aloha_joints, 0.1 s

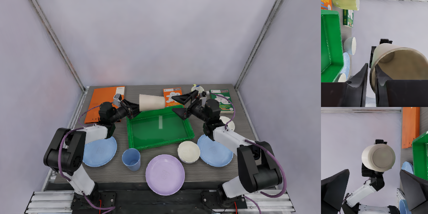R joints 13 87 47 37 -33 87, 388 -86 260, 69 73 -4, 0 -5 -100, 87. L joints -12 100 48 49 40 -89, 408 83 210, 62 -78 -4, 5 -2 100, 7. Camera -126 -23 882, 62 1 -78, 0 -100 -2
[-0.204, 1.749, 0.835, 0.848, 0.689, -1.550, 0.08, 0.224, 1.515, 0.822, 0.643, -0.580, 1.518, 1.00]

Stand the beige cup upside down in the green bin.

[-0.220, 1.782, 0.814, 1.010, 0.718, -1.617, 0.00, 0.225, 1.537, 0.822, 0.703, -0.589, 1.554, 1.00]
